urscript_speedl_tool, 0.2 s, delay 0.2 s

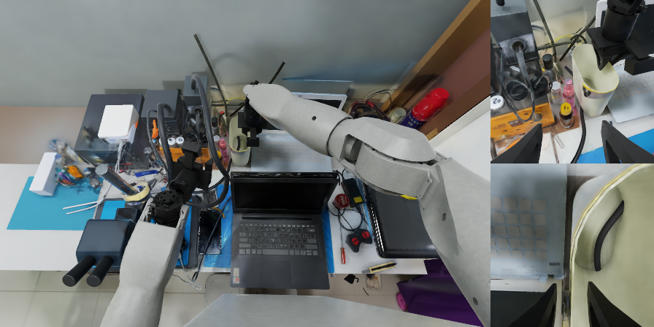R 34 790 507, -3 100 1, -100 -3 0, 25. L -114 645 324, 26 47 84, 96 0 -29, 50. Base. Head 0 64. Camera 916, 2 90 43, 100 -2 0

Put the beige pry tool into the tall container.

speedl(in_tool([-0.006, 0.005, -0.156, -0.03, -0.04, 0.08]), a=5) # right
rq_move(181) # right
speedl(in_tool([0.000, 0.000, 0.000, 0.00, 0.00, 0.00]), a=5) # left
rq_move(115) # left
set_base([0.000, 0.000, 0.00])
set_head([0.00, 0.00])
